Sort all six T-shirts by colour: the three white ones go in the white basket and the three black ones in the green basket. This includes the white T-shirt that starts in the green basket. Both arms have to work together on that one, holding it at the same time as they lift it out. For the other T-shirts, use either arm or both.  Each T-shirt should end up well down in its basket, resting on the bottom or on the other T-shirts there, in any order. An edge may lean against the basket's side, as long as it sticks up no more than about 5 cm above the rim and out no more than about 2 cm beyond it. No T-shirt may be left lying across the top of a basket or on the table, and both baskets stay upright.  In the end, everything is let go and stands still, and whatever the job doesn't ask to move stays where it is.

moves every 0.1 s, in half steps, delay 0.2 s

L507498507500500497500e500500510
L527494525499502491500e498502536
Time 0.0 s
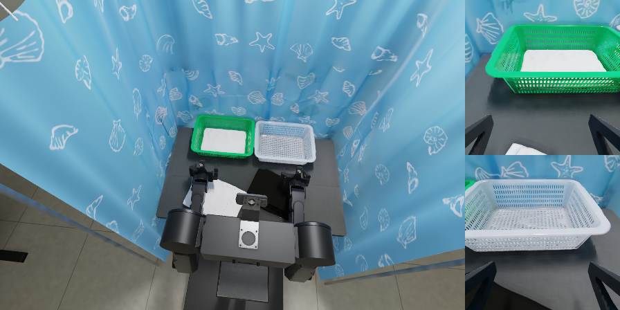C559 R585783398511535593599501488099e582782277 L468784406509535593600499491099e446782288

L559488554496508483500e497502573
L588478580492512479500e497496614
L603474591487514478500e493486639
L613476592482518481500e491472655
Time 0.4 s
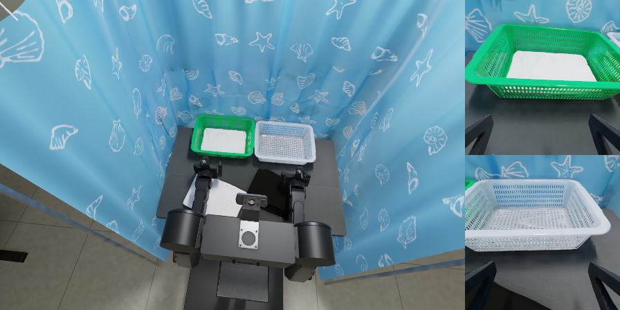C559 R585783398511535593599501488099e582782277 L477782412515536592599489488099e447781296

L616480589478518486500e493456664
L605484583474516494500e492438667
L586488574471514503500e492422659
L559492566471508511500e493410647
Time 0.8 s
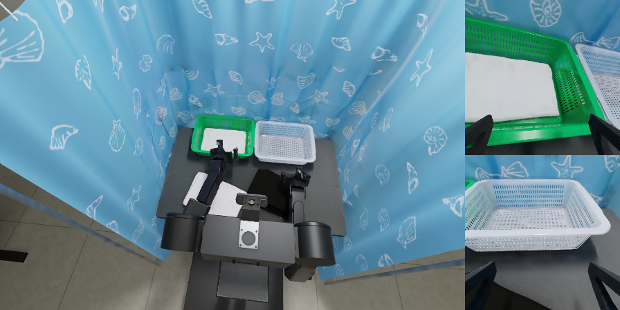C559 R585783398511535593599501488099e582782277 L501777429532545583593470481099e446775326

L534494559470504513500e495404628
L508496550473500517500e494406607
L486496546478494518500e494416582
L476498536484492516500e494434558
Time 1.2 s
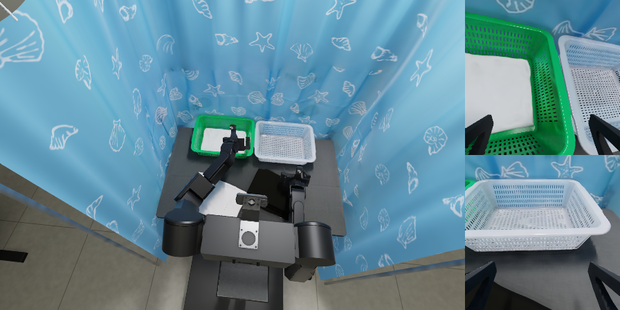C559 R585783398511535593599501488099e582782277 L516774440535563569593468481099e446759353

L477500523491494511500e494458533
L482504510495496506500e495482513
L483506504
L486506505
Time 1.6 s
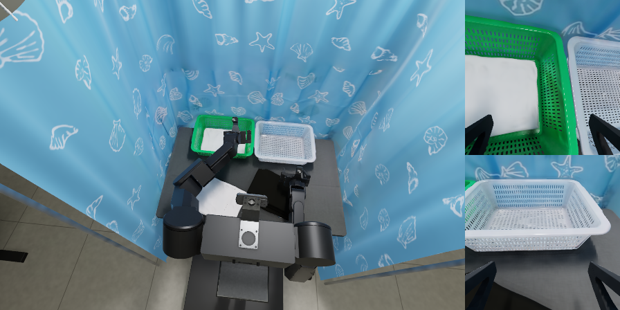C559 R585783398511535593599501488099e582782277 L515773445528572564596474486099e446748364

L488504504
L488504504
L491502504
L492500503
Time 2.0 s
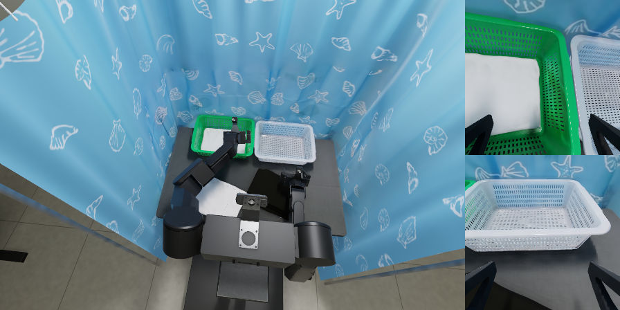C559 R585783398511535593599501488099e582782277 L514773445527572563596475487099e446748364

L497498502
hold
hold
hold
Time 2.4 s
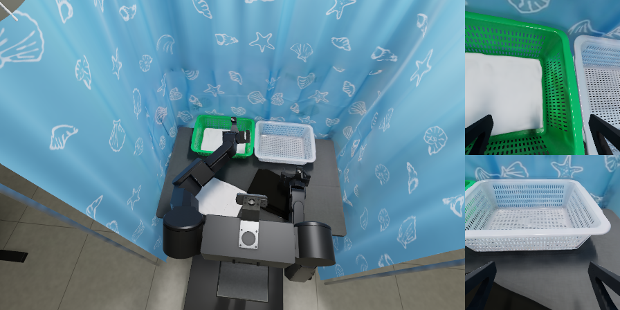C559 R585783398511535593599501488099e581782277 L513774445527573563596475488099e446747364

hold
R464478511496500508491 L505520507496502498480
R429458520490498517491 L510540515490502497480
R399424537498494521486 L510554518489500498469
R396408543503494522491 L520552518488502496481
R405422539498496521487 L526550516487504495469
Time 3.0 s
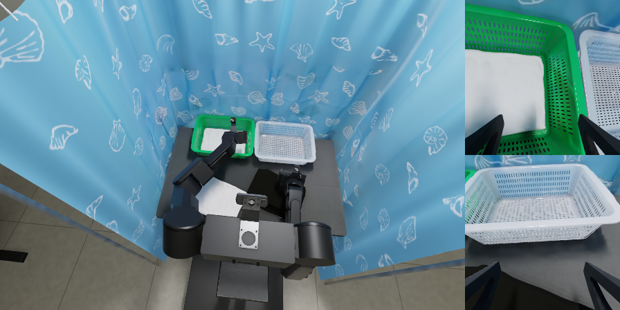C559 R577783399508545589599507487088e577782281 L512779447528575560596474488073e446747365

R402434537496496522492e459496578 L521552519488502496482
R399440544496494522489e470492582 L519558516488500496474
R396446546495490521494 L522566514486500498485
R395460549493492525492 L523562508489500498488
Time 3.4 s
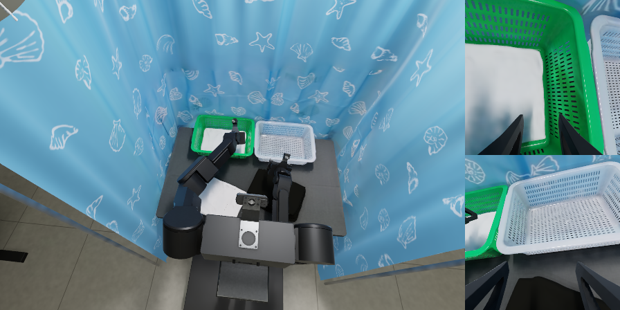C559 R559772405500550587597522488070e565783295 L515789451531579554595471487033e452746367

R387476552490490524495e464480581 L522552504492500499500
R409490544491492519494e493480573 L519540499492500499500
R427490539492490510500 L518534497494500499500
R455498527493494507500 L519520499
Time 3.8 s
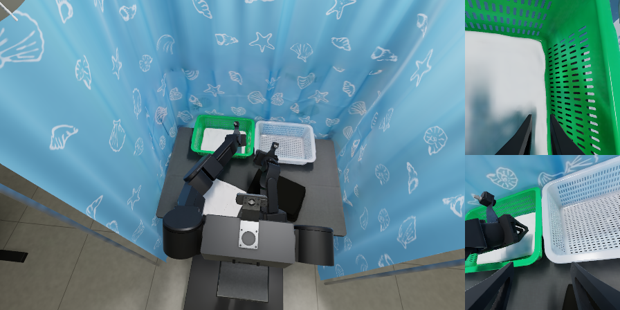C559 R539764414487553584592538490060e558780309 L518799453532582548595470488018e458745368

R462498519496496508500e514486537 L519514496
R475498510498498504500e521490527 L519504496
R494498509501496494500 L519498496
R507502507 L518496497
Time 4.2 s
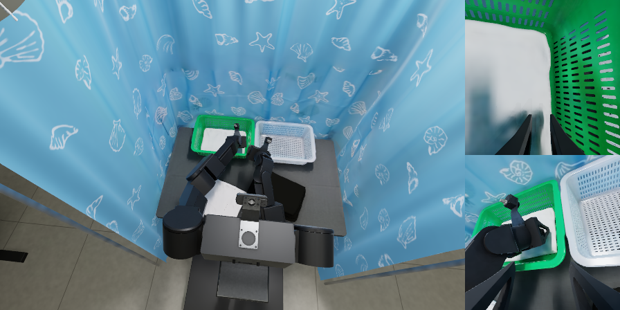C559 R530763418480555581589544492058e557778316 L518804453531582547595471489018e461745369

R505502507 L518496497
R506500505 L519496496
R506500505 L515496497
R505500504 L509498499
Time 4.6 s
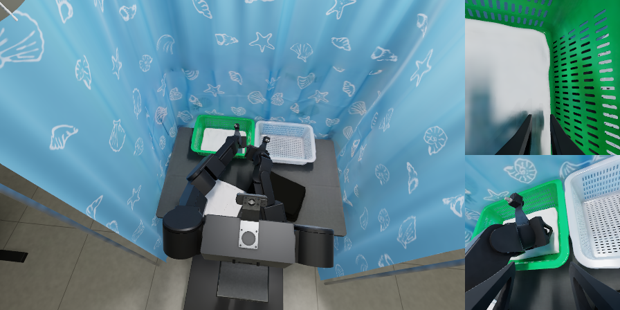C559 R529763418480555581590543493058e559777318 L519804453531582547595470489018e461744369

R504500502
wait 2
L506508498
L512516499
L512522496
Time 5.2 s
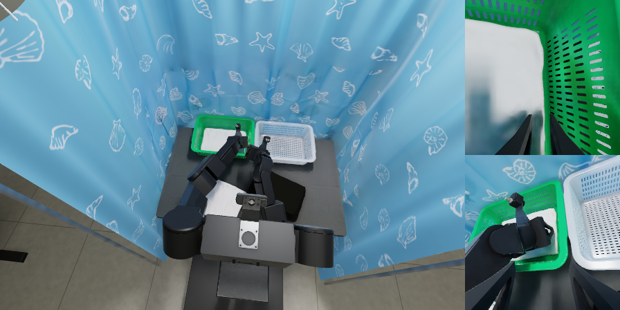C559 R530763418480555581590543493058e560777318 L521803453532582547595469488018e463745369

L509520496
L502514499
L502510499
L500504500
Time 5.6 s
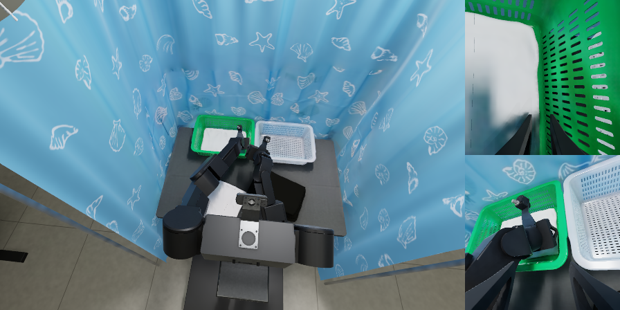C559 R530763418480555581590543493058e560777318 L523807452533582547594469488018e465744369

L499504498
L499504498
L499504498
L499504498
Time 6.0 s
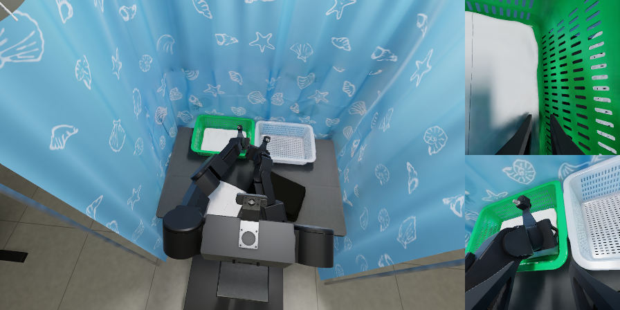C559 R530763418480555581590543493058e560777318 L523807452533582548594469488018e466744369

L499504498
L499504498
L499504498
L499504498
L499504498
L499504498
L499504498
L499504498
hold
L499508498
L497514500
L497512500
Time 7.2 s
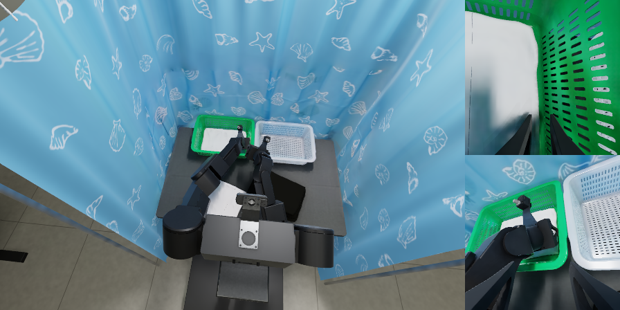C559 R530763418480555581590543493057e560777318 L523807453533582548594469488018e467744369

L496516498
L495520496
L493522493
L493520490494500502482
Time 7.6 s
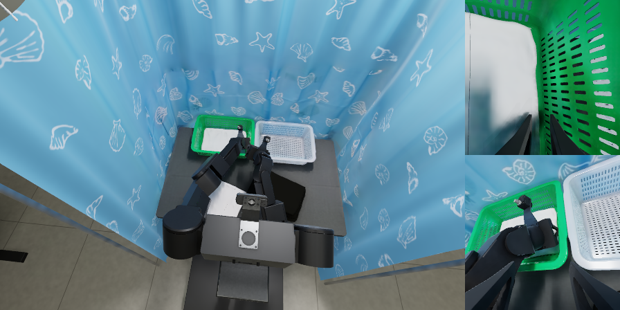C559 R530763418480555581590543493057e560777318 L524807454533581549594469487018e468743370

L493520490494500502482
L496518491497498502491
L495518489497498502492
L495516489497500502492
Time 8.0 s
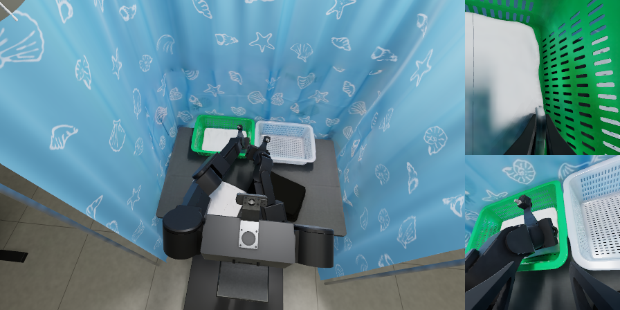C559 R530763418480555581590543493057e560777318 L524808454533581548594469487009e468743370

L496516488
L495516489
L495516489
L495516489
L498516490
L495516489
L495516489
L496516491
L493510490
L491504491
L485492493
L486480498
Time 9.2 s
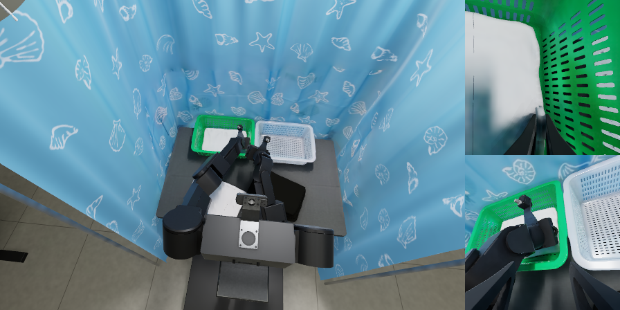C559 R530763418480555581590543493057e560777318 L524808453533582547594469488009e468743370

L479468505
L478456513
L484434519507500493492
L487418519505500487492
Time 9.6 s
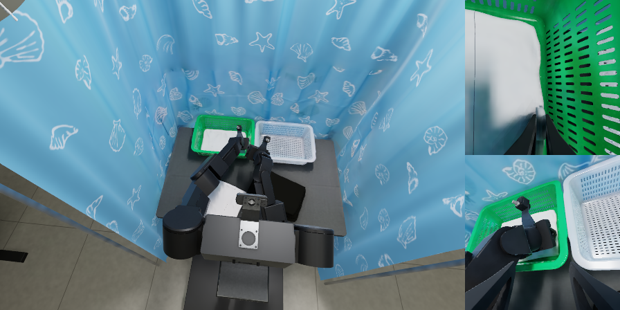C559 R530763418480555581590543493057e560777318 L522806452532583545594469490009e464744369

L494400519504498478492
L500388522506496474492
L511374516509498467492
L518366512508498463492
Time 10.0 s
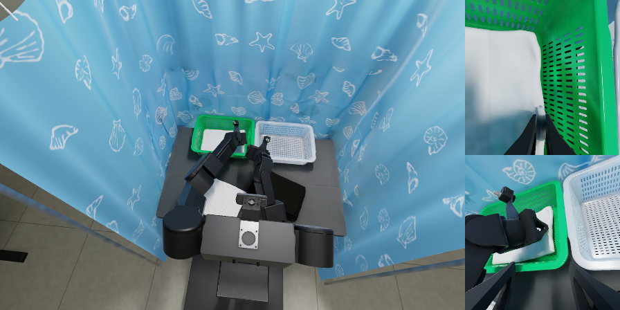C559 R530763418480555581590543493057e560777318 L520795453539581543591460492009e458744369

L516372509509498464492
L513386505509498467492
L507414503507498478492
L501438504507498485492
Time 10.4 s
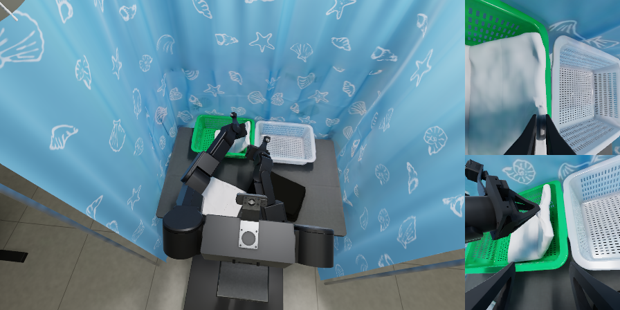C559 R530763418480555581590543493057e560777318 L523775453556570544580440494009e454745368

L496458505507498493492
L492470506506498498492
L492476506
L493478507507500500492
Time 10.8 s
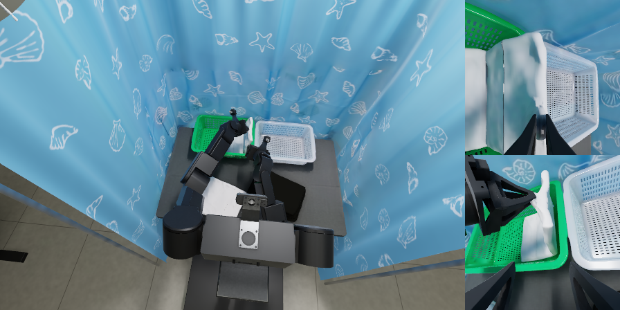C559 R530763418480555581590543493057e560777318 L525768453561565545574433495009e454745367

L493478507507500500492
L492478506
L493482505
L496486505
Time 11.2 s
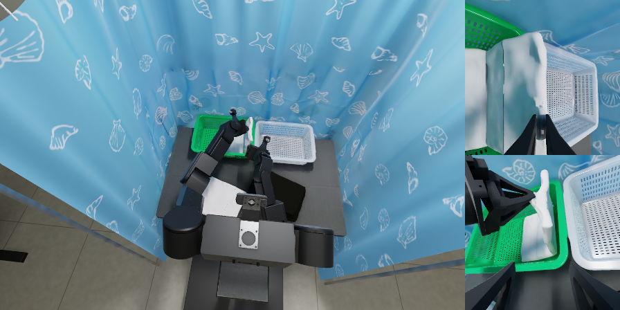C559 R530763418480555581590543493057e560777318 L525768453561565546574433495009e453745367

L500490503
L500494503
L500496503
hold
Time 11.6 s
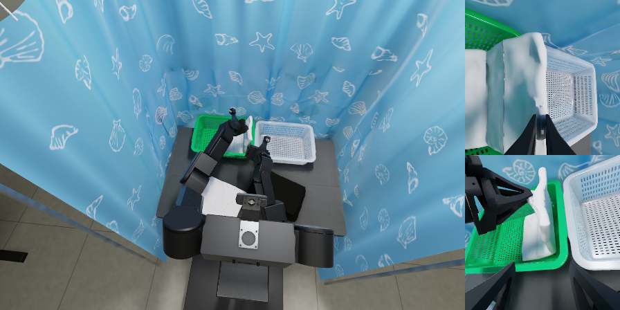C559 R530763418480555581590543493057e560777318 L524766453561564546574433494009e453745367

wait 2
R493520529
R486540556
R479560571e518476553
R476564570493498500500e523472557
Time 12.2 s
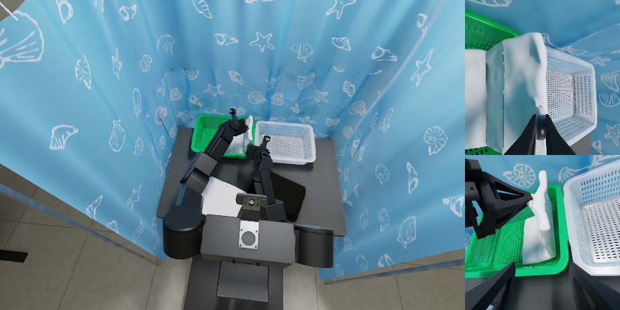C559 R530764422481553582590542493057e560776320 L524766453562564546574433493009e453745367

R480558563495496493500
R483556553495498496500
R483548531494498499500
R485534520493500500500e514484527
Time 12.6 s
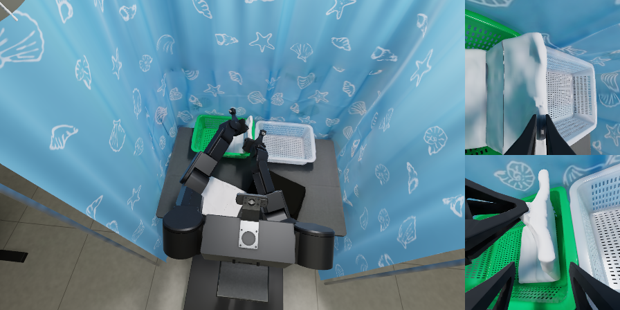C559 R527772436481553583590542494057e563772329 L524766453562564546574433493009e453745367

R483514507497500502460e514488520
R488502504501496494460
R499506498499498498460
R499508498499498498478
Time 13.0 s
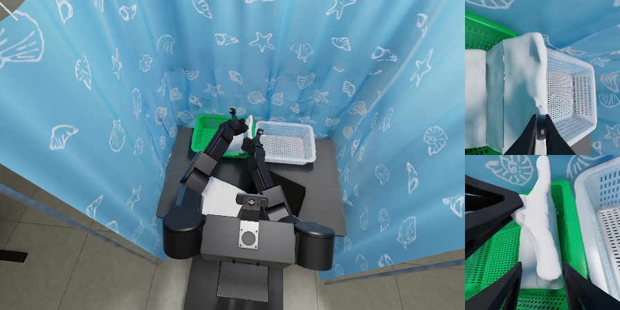C559 R524776440480555581590543493033e564769334 L524766453562563547574433493009e453745367

R499506498499500498485
R499506498499500498485
R496506498500498500485
R496506498
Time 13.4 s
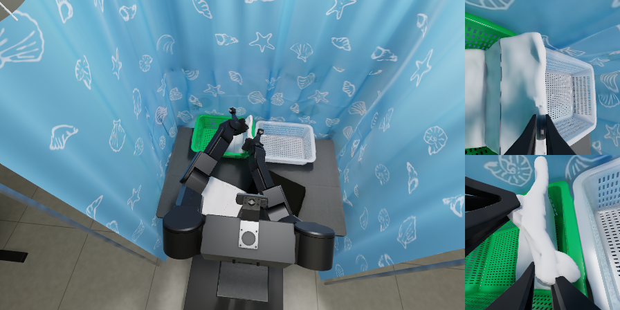C559 R525777440481555581590543493016e564769334 L524765453562563547574433493009e453745368

R499506498
R498506497
R499506498
R499506498
R499506498
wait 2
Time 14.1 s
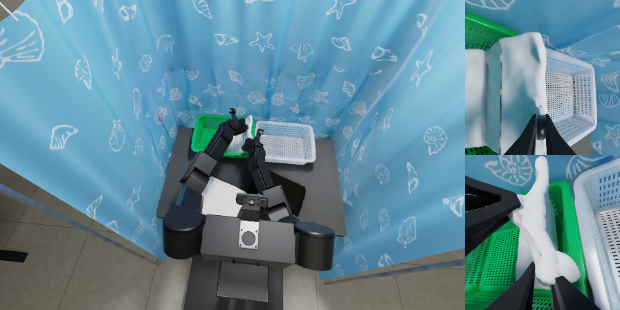C559 R525777440480555581590543493016e564769334 L524766453561564547574433493009e453745368

L500500497499500498514
L499498498499500498513
L477500502502498510521
R500492500 L454504508506498523511
R497492500 L434510510509498533512
R498492501 L426508513510496539508
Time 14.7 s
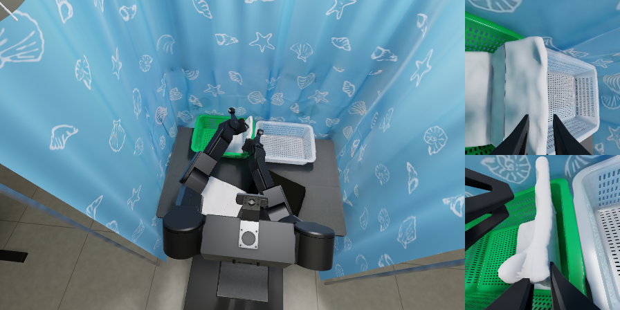C559 R525778440481555581590542493016e565769334 L521766454558566548577436494027e451745368

R498494501 L435512511512498538510
R499496498 L442522509511500536507
L447554505505500538508
R498494501 L449576504503498539505
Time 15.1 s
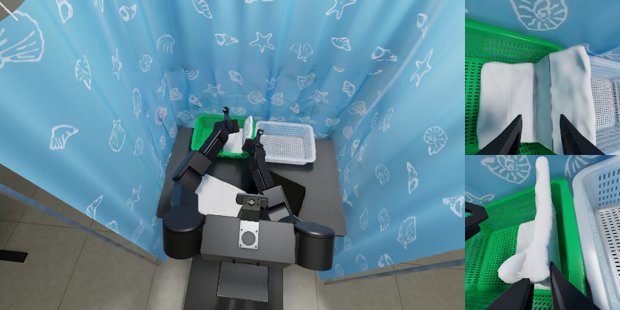C559 R525778440480555581590542493016e565769334 L507770456538575554591459493040e445741368

R498494501 L458604503499496537505
R498496501 L466620497494496533500
R499496498 L476622490491496529500
R497496500 L494616485490498524500
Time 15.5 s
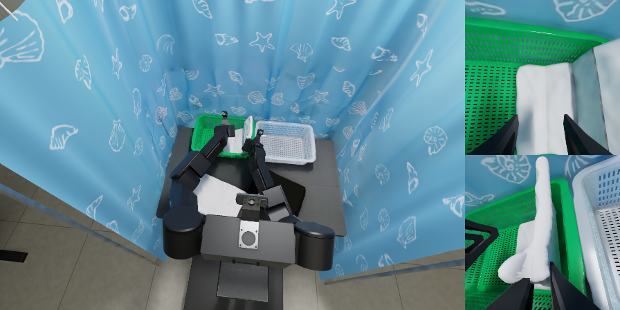C559 R525778440480555581590542493016e565769334 L497783459517579558598484493047e445741369

R498496501 L500584486493500517500
L498558490494498512500
L497530492496500508500
L504518492
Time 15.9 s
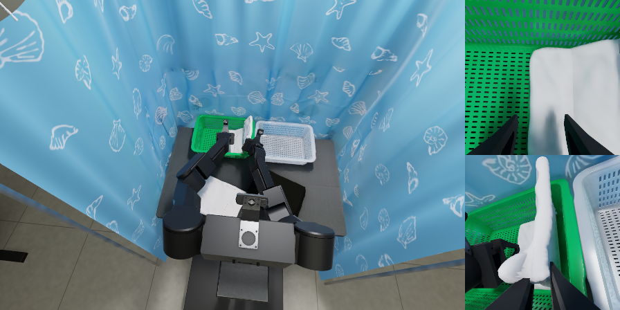C559 R525778440480555581590542493016e565769334 L494801458504583556600499495047e451742369

L511508495
L511506495
L511506495
L511506495
L509504496
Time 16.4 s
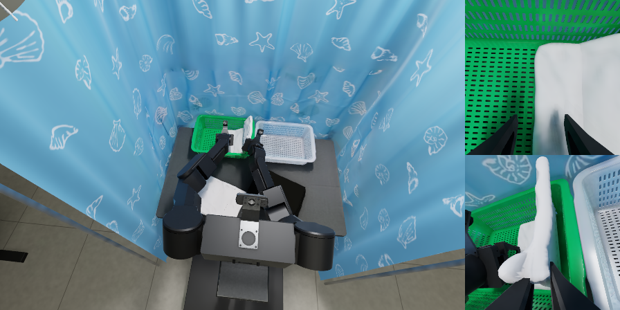C559 R525778440480555581590542493016e565769334 L493802458503583555600500495047e452742369

L503504498
hold
hold
hold
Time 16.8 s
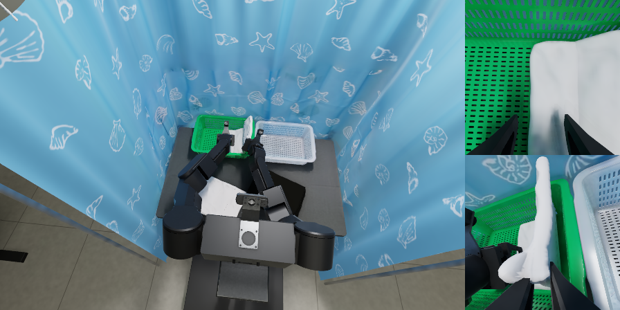C559 R525778440480555581590542493016e565769334 L494802457503583555600500495047e453742369

hold
L499506498
L494512499
L494514499
L493518497
L497520495499498498500
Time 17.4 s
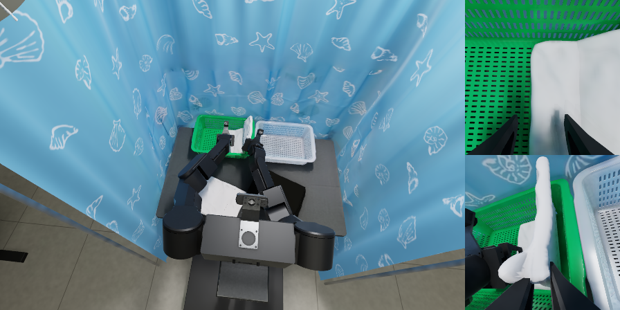C559 R525778440480555581590542493016e565769334 L494803457503583555600501494047e453742369

L497518495
L498520494
L498518497
L499516496
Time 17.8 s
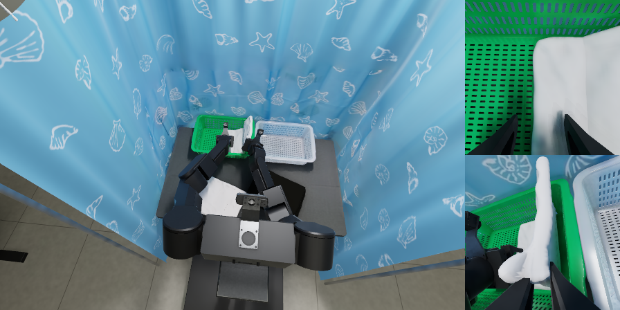C559 R525778440480555581590542493016e565769334 L493806457502583555600501494047e453743369

L499518496
L499520496
L497520495
L500500500500500500500
